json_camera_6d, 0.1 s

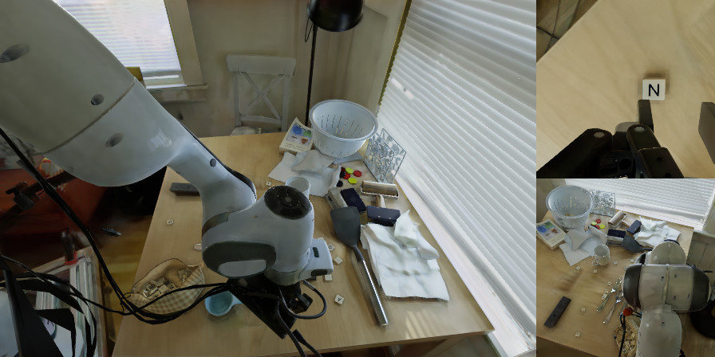R 31 287 606, 1 75 67, -77 -42 48, 36. Camera 697, -2 -73 -68
{"arm": {"position": [0.031, 0.287, 0.606], "rotation": [-0.636, 0.520, -0.571, -0.772, -0.418, 0.479], "gripper": 0.036}}

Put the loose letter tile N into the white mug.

{"arm": {"position": [0.036, 0.293, 0.615], "rotation": [-0.626, 0.537, -0.566, -0.780, -0.414, 0.469], "gripper": 0.036}}
